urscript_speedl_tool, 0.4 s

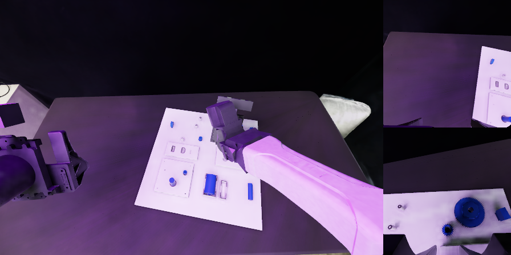R 112 504 274, 16 68 71, 98 0 -22, 34. L -254 323 100, -6 68 73, 100 0 8, 74. Camera 554, 0 85 52, 100 0 0

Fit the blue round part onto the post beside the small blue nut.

speedl(in_tool([0.021, 0.001, 0.062, -0.01, 0.03, 0.01]), a=5) # right
rq_move(137) # right
speedl(in_tool([0.000, 0.000, 0.000, 0.00, 0.00, 0.00]), a=5) # left
rq_move(1) # left
